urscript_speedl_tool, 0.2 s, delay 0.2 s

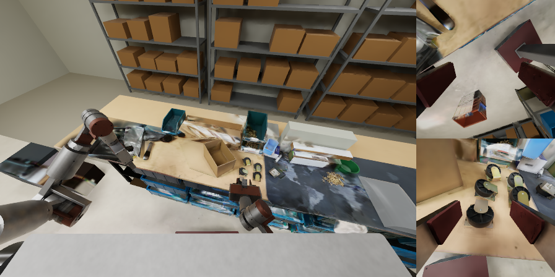R 211 773 359, 20 57 80, 98 -13 -16, 65. L -410 631 400, 4 100 -1, 72 -4 -69, 84. Base. Camera 830, 0 74 67, 100 -1 0

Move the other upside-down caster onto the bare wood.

speedl(in_tool([0.040, 0.049, -0.009, 0.12, -0.59, -0.40]), a=5) # right
rq_move(63) # right
speedl(in_tool([0.000, 0.000, 0.000, 0.00, 0.00, 0.00]), a=5) # left
rq_move(0) # left
set_base([0.000, 0.000, 0.00])
